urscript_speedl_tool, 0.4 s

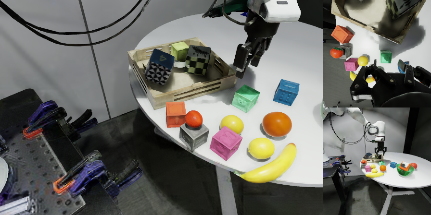R 237 362 506, 0 100 -1, 72 1 70, 76. Camera 490, 0 71 70, 100 0 0

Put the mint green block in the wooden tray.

speedl(in_tool([-0.033, 0.009, 0.055, -0.01, 0.00, -0.02]), a=5)
rq_move(0)
